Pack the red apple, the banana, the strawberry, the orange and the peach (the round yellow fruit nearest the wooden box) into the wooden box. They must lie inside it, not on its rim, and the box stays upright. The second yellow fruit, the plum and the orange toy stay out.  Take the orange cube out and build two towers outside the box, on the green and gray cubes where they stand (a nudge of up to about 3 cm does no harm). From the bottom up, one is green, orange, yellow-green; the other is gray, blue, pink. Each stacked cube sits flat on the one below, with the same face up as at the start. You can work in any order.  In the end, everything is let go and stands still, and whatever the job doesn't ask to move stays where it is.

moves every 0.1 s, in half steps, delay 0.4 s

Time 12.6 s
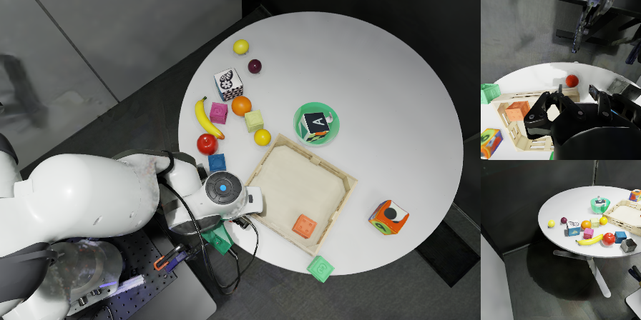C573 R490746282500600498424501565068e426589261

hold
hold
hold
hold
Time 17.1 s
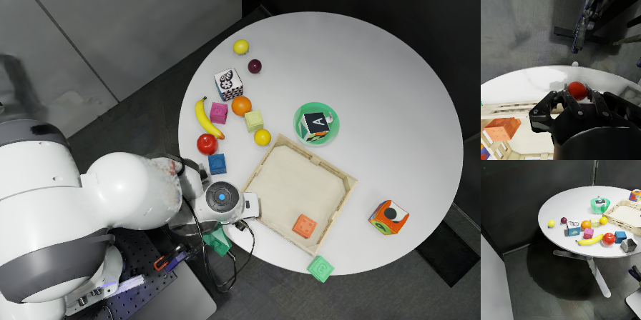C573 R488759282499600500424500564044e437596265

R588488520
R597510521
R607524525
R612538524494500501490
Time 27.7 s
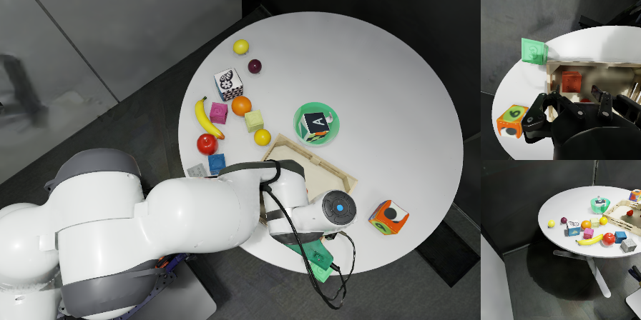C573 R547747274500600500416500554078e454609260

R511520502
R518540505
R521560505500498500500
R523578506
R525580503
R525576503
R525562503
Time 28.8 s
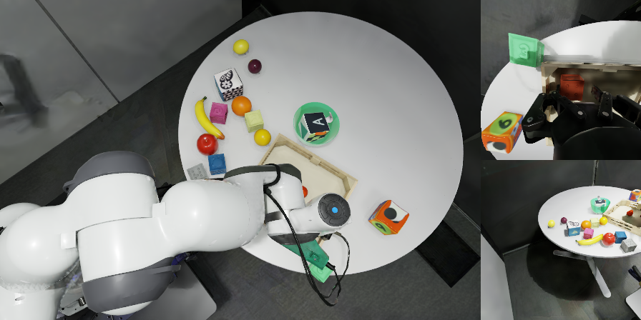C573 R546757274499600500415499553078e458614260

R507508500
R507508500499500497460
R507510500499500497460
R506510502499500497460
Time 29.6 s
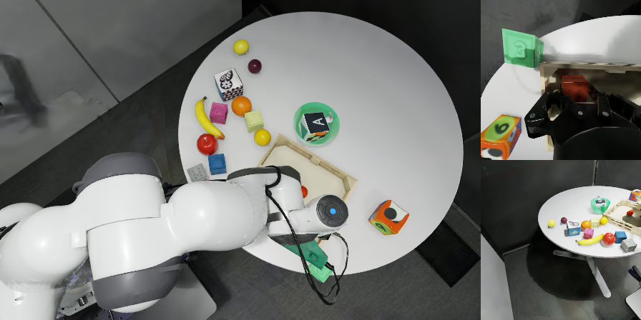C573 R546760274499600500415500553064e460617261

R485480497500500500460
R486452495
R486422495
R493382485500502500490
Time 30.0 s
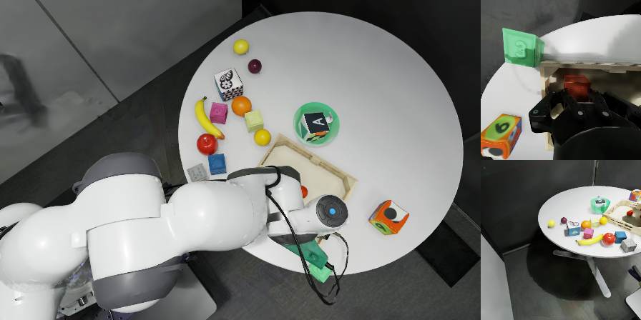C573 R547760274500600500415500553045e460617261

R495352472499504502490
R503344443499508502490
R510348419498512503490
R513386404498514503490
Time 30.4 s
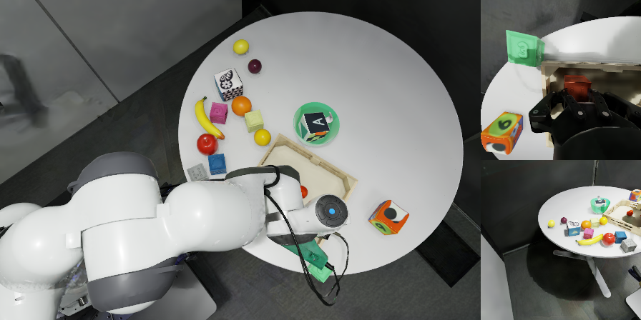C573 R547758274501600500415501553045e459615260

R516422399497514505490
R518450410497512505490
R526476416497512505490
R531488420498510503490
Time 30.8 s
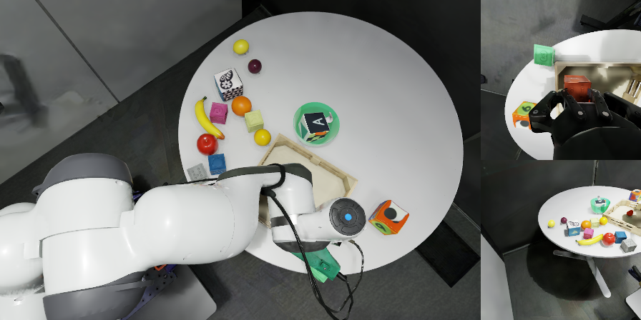C573 R550737268502600501418501557045e451606256

R529494437499508504490
R528512446499508504490
R527524458499508504490
R524528465499506504490
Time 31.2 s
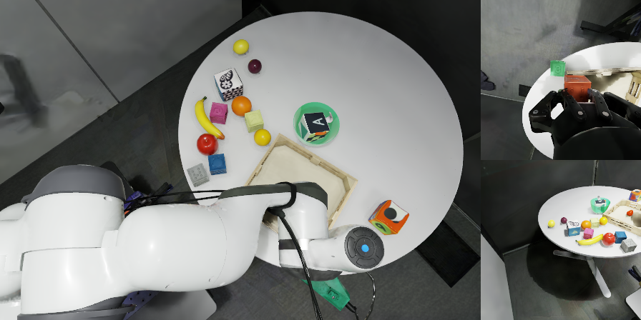C573 R553729254502600500422501562045e450603252

R521530476
R520526482
R518520488499502502490
R518516491
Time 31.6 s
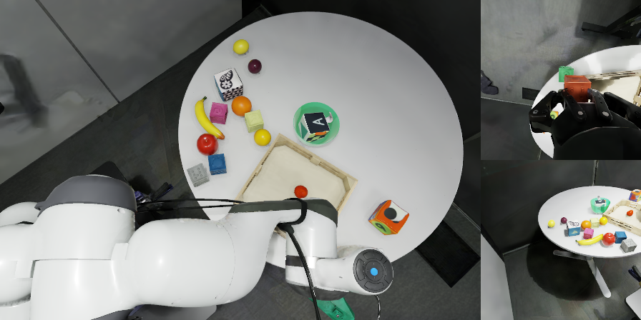C573 R556732245502600500424501565045e452605249

R517508493
R516508494
R516508494
R516510494498502499490
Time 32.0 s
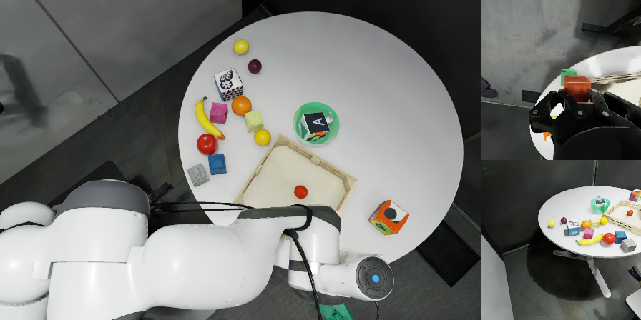C573 R556737243500600500425500566045e455609248

R515508496
R513504495
R513498495
R513494495
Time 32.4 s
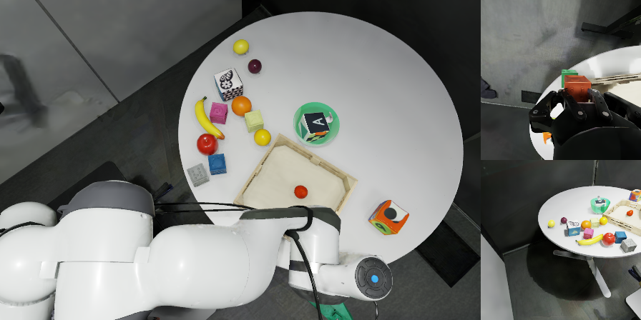C573 R557739243500600500425500566045e456610248

R515492496
R513492495
R511494495
R505498496
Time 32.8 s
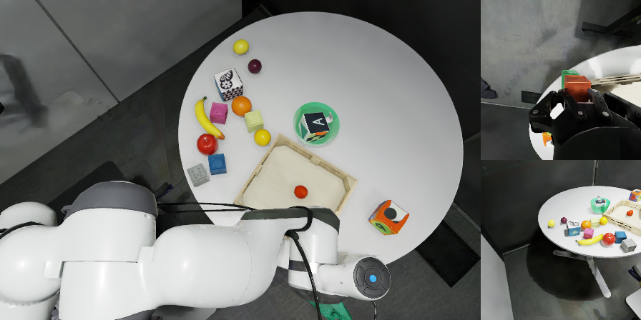C573 R557741243500600500425500567045e457611249

hold
hold
R496500502
R498498503
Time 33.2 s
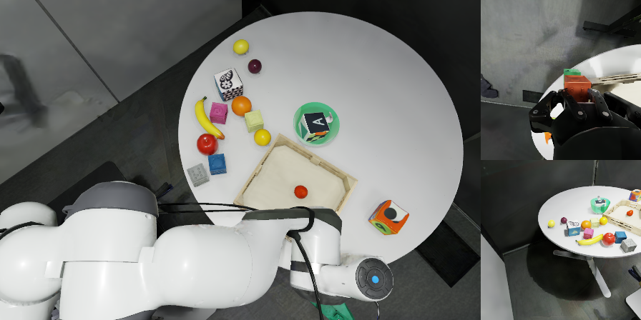C573 R558740242501600500426501567045e457611248

R498498503
hold
hold
hold
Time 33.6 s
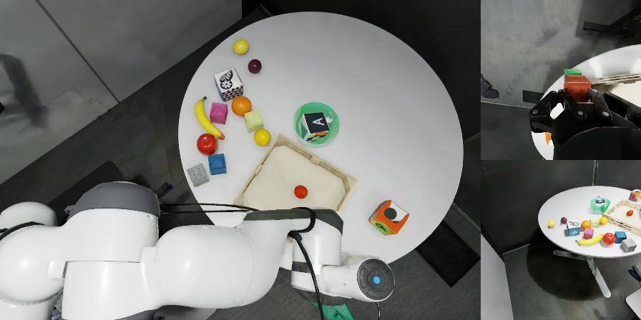C573 R559740242501600500426501567045e458612248

hold
hold
R504512498
R509524497500502500490
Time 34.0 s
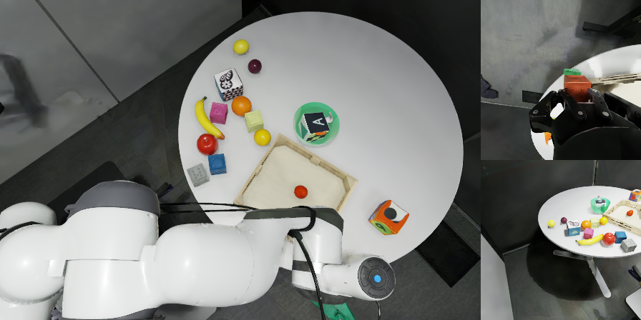C573 R559740242500600500426500567045e458612249

R511524498
R511530498
R511530498
R509528497
R511524498
R511522498
R506516499
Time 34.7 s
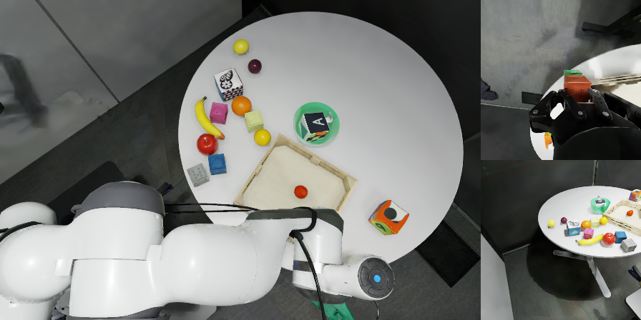C573 R559743242499600500426499567045e459613249

R500510500
R499506502
hold
hold
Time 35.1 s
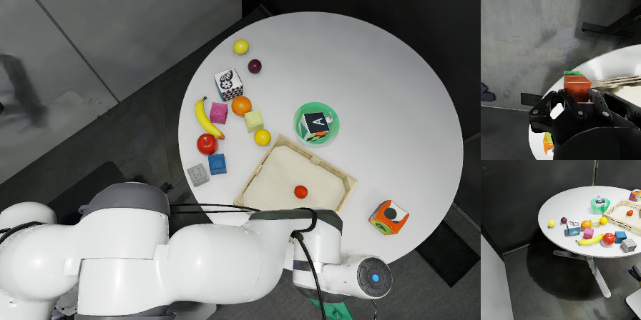C573 R558746242498600499426499567045e460615249

hold
hold
hold
R496500502
R496498502
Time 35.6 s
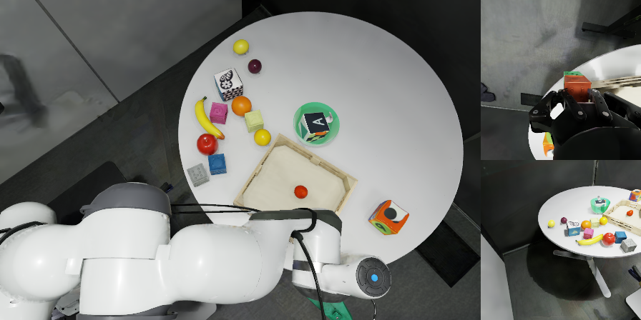C573 R558747242498600499426499567045e461616249

R496496502
R497496501
R497496501
R497496501
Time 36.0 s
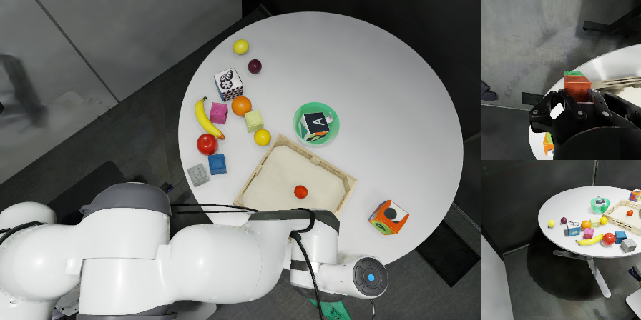C573 R558748242500600499426500568045e461616249

hold
hold
hold
hold
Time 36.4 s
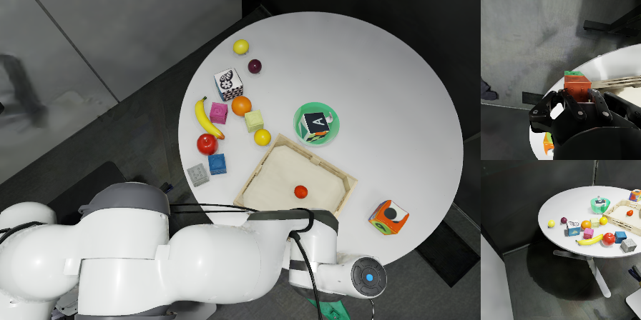C573 R558748242501600499426501568045e460615249

hold
R498500499500500500540
R498500499500500500540
R498500499500500500540
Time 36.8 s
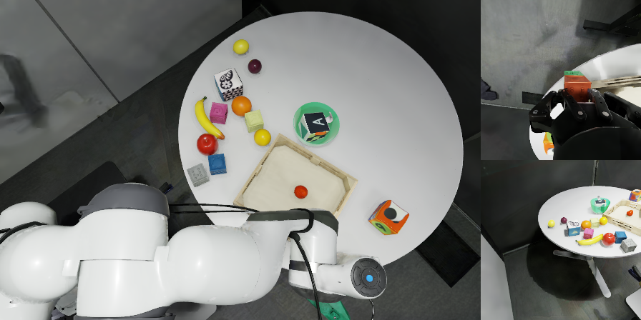C573 R558747242501600500426501568045e460615249

R500500500500500500534
R501498498500500500525
R501498498500500500515
R501500498500500500506
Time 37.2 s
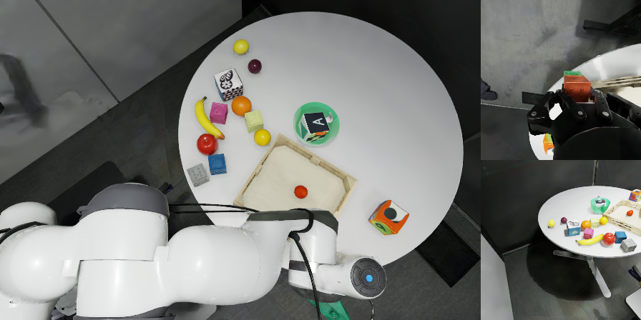C573 R558747242500600500426500568054e460615249

hold
hold
hold
hold
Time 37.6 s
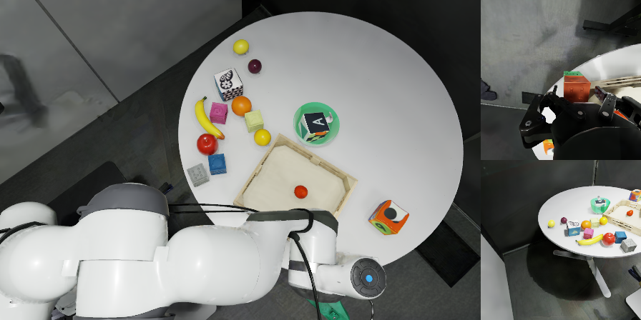C573 R558747242500600500426500568089e460615249

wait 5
R493488500
R487474498
R477450509500496500500
R469428520499492502500
R453428540499488502500
R439436557497486501500
R427450566497484501500
R440470548496486502500
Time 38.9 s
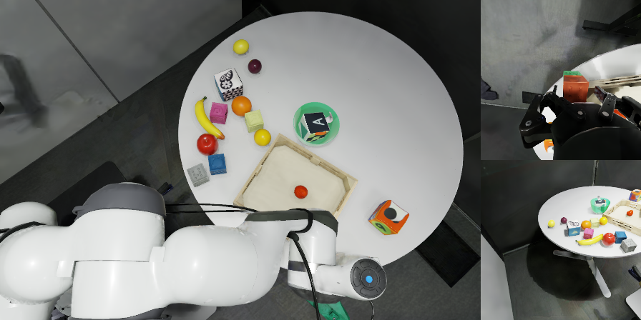C573 R558746242501600500427500568088e459614249

R439482546496488499500
R442490545494488498500
R436494553495488497500
R448494547495490497500
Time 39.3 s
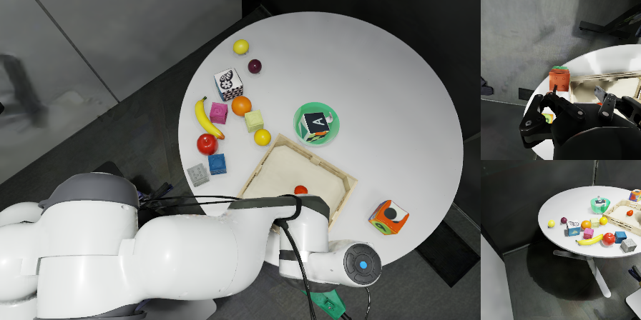C573 R551736251500600502423499563088e452605250

R448492551495490497500
R446492553495492497500
R442492560496490495500
R453492547496492495500
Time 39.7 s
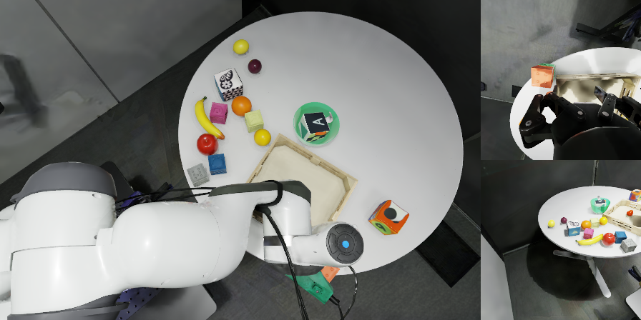C573 R542735260499600502419498558088e447601253

R450492551496492495500
R449492552496492495500
R445492559495492494500
R454492549495494494500
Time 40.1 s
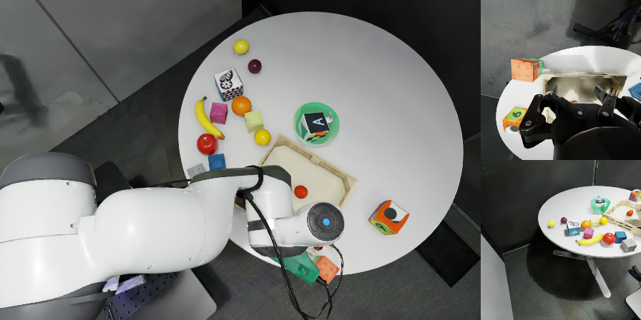C573 R534735269498600502416497553088e442598255

R453492550496494495500
R451492554497492493500
R447492558497492493500
R457492548497494493500
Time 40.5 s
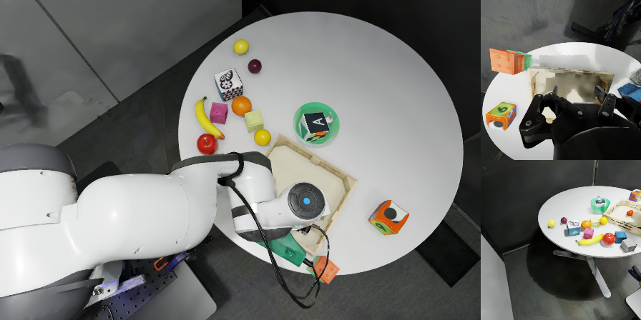C573 R525735278498600501413497549088e438595257

R456492553497494493500
R455492554497492493500
R451494561497492493500
R460494550499494494500
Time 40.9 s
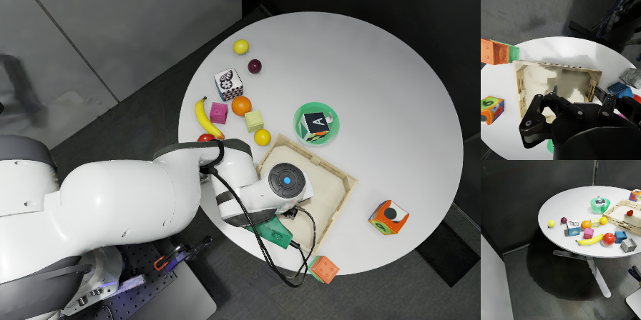C573 R518736286498600501411498545088e435593259

R458492554499494494500
R457492555499492494500
R452492562497492493500
R461492553497494493500
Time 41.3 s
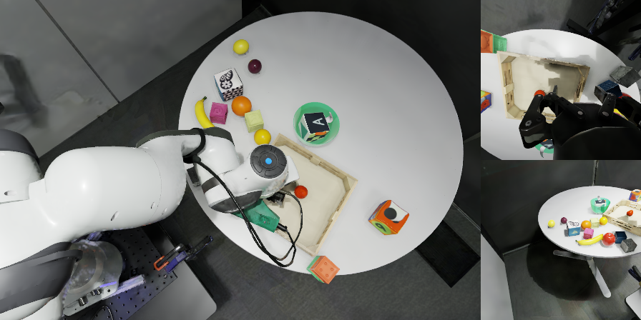C573 R510736296498600501409498541088e431592260

R459492556499494494500
R457492558499492494500
R454494563499492494500
R464494553499494494500
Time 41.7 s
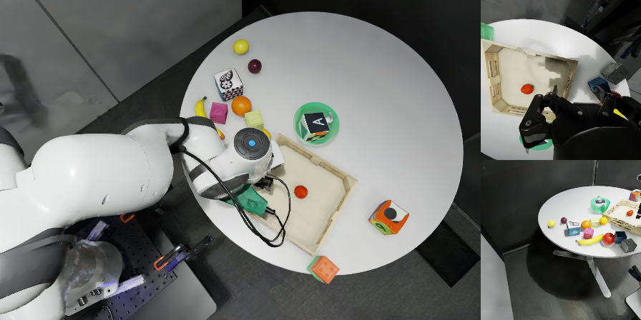C573 R502736305498600501407498537088e428591262

R461494556499494494500
R459494559500492493500
R455494566500490493500
R465494551500494493500
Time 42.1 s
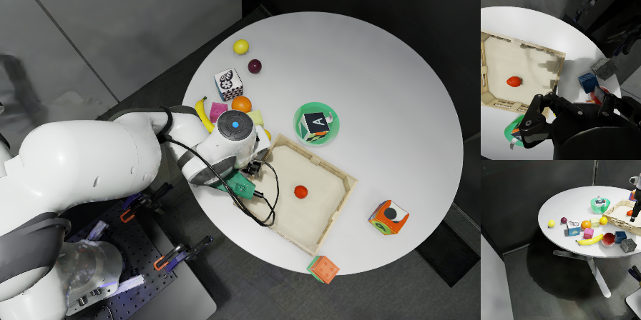C573 R494736314498600500405498532088e426590264

R462496554499494494500
R463498557499492494500
R466498557499492494500
R465504558501492496500
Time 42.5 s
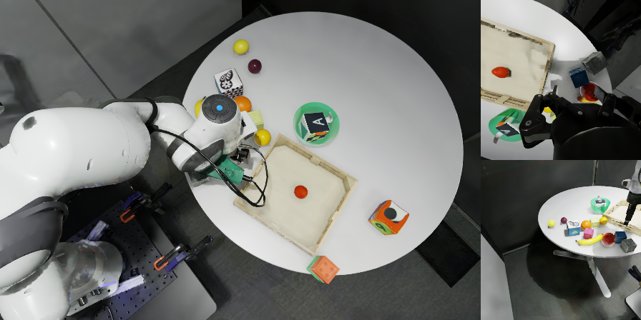C573 R485736324498600500404498527088e424590267

R470508554501494496500
R477512547501494496500
R489514536501496496500
R497518532
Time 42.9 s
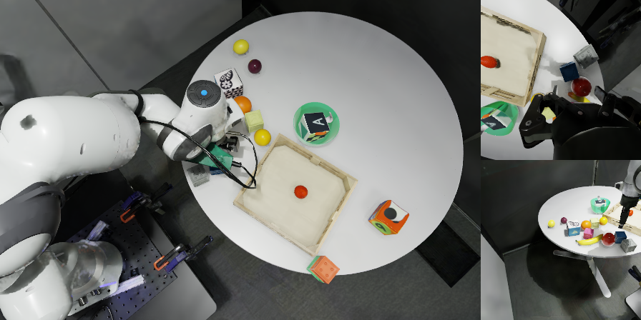C573 R477736332498600500402498522088e422590269

R501520530501498496500
R504522529
R503520531501498496500
R506518531
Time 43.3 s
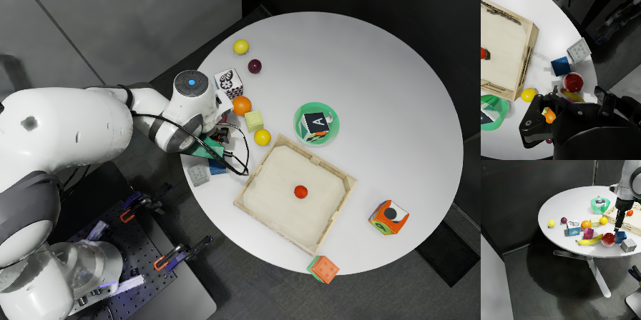C573 R472737337498600500402498518088e421590271

R508520527501498496500
R511520527
R512524525501498496500
R514520522
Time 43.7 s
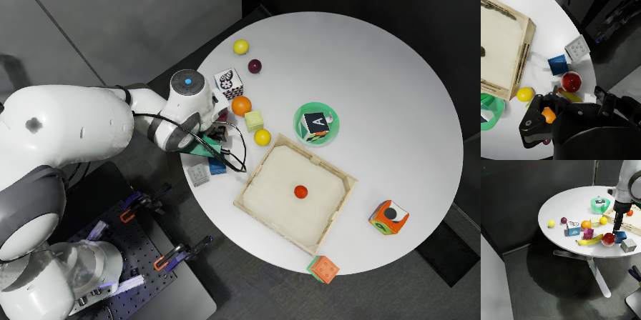C573 R470739339499600499401499516088e422591272

R515516520
R516510519
R516506519
R517504517
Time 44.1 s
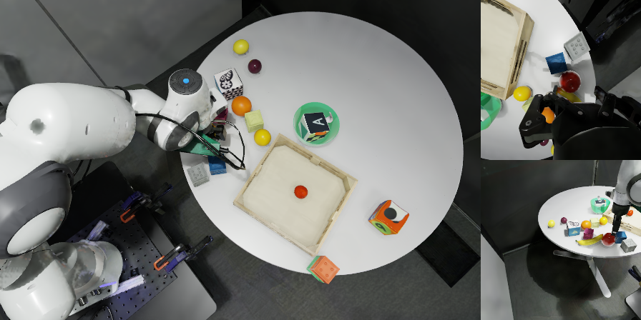C573 R469741340499600499401499515088e423592274

R514506515
R512506508
R508506503
R504502501
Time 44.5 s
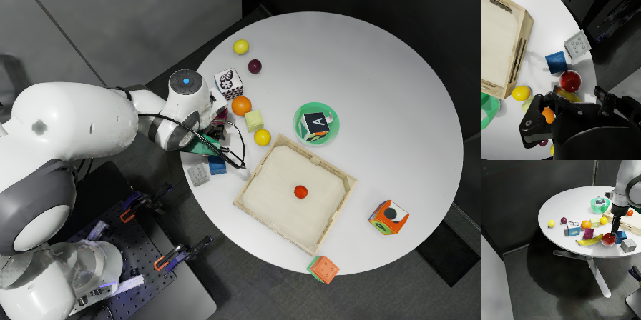C573 R469742341499600499401500514088e424593275

hold
hold
R498498499
R497498498
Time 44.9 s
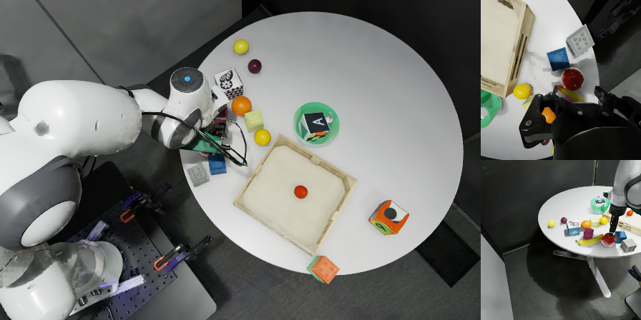C573 R470743343501600500401501515088e425594276

R498498496
R498498496
R498498496
R498498496
R498498496
R501518498
R505538503
R505566503
R502588504
R501596506
R503596509
R506582512
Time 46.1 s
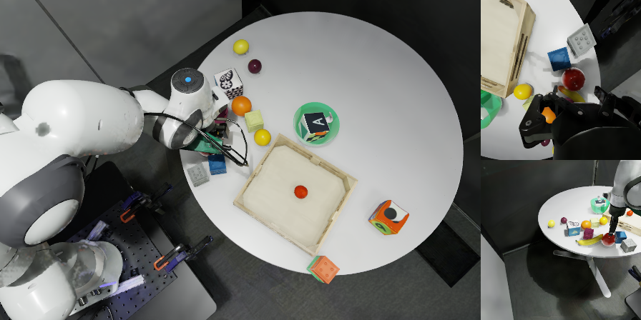C573 R471744343501600500401501515088e426595277

R508570513
R508554513
R508544513
R506526509
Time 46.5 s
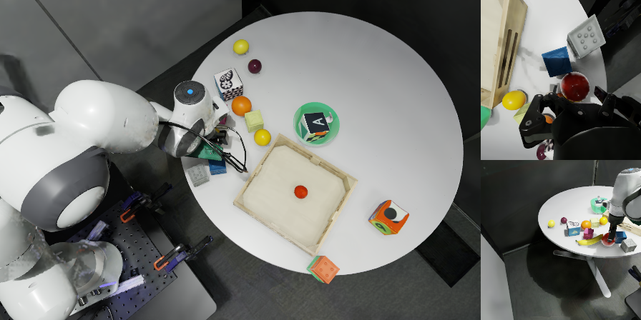C573 R470756342501600499401501515088e431600283

R502512504
R502504504
R502502504
R502502504500500500460
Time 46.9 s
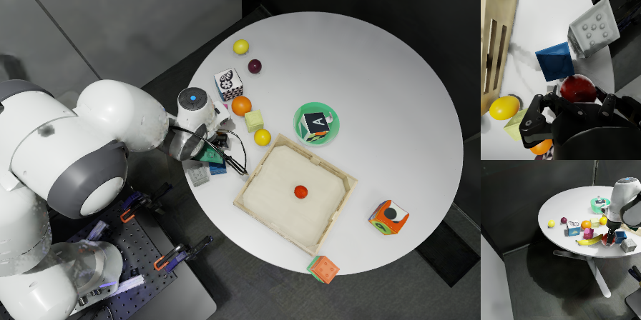C573 R470763342501600499401501515088e434605287

R503502502500500500460
R503502502500500500460
R503502502500500500460
R503502502500500500460
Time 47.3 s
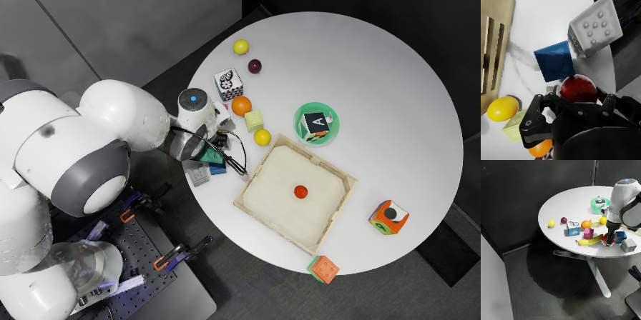C573 R470764342501600500401501515087e435606287

R502502501500500500460
hold
hold
hold
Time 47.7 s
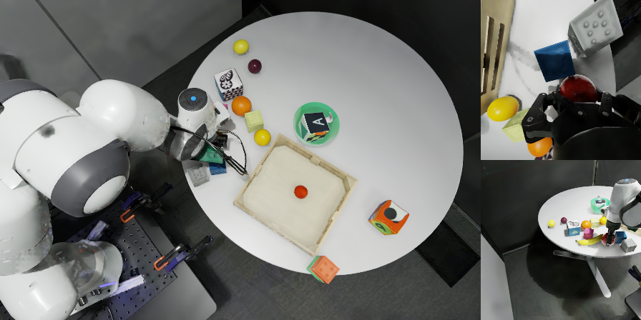C573 R470764343501600500401501515077e435606287

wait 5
R488488492
R480472484
R480440484500502500490
R481410482500504500490
R499376473500518500490
R517354461501530503490
R536370447501538503490
R548396438501542503490
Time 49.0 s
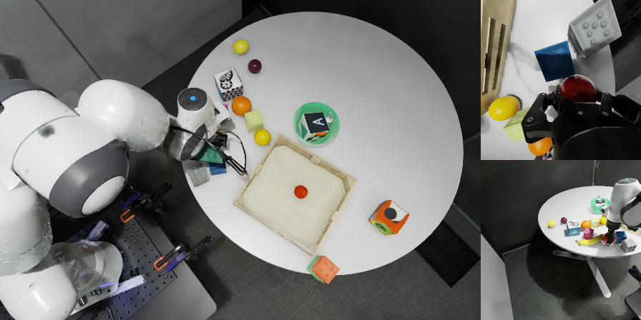C573 R470763343501600500401501515077e434604286

R542428439501538503490
R544458440499538504490
R548476441501540506490
R545484449501538506490
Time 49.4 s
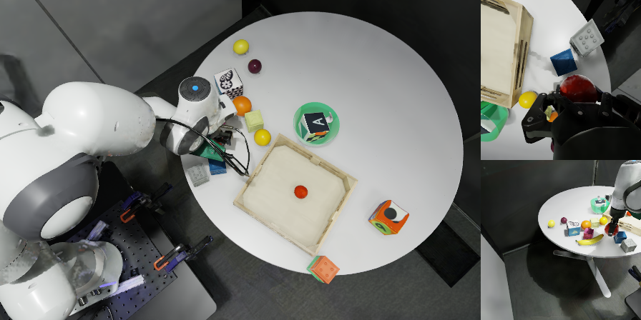C573 R477747340502600500404502528077e428596278

R556488451501538506490
R561490454501540506490
R559494460501538506490
R563498461501540506490
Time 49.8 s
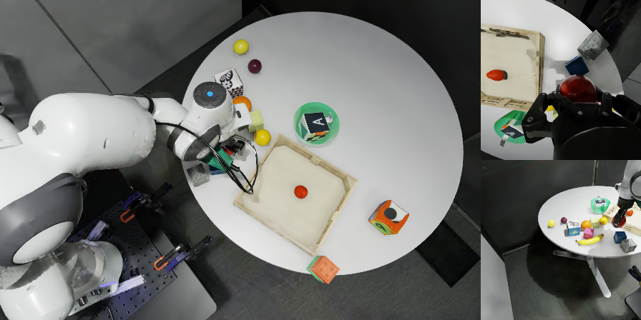C573 R486741332503600499411503546077e427593273

R568504462503540507490
R563504466503538507490
R567508463503538507490
R569512463503540507490
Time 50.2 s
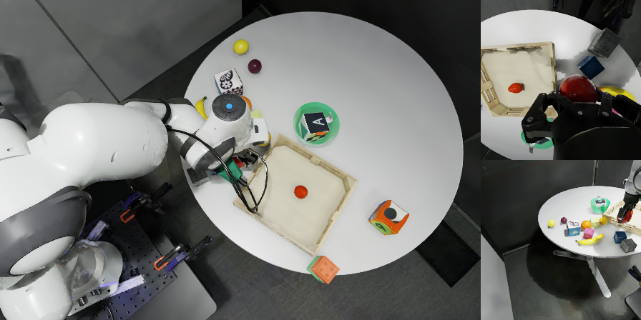C573 R497740324503600499421503562077e430594271

R563512468503538507490
R565522469504538505490
R565532472504540505490
R556534478504536505490
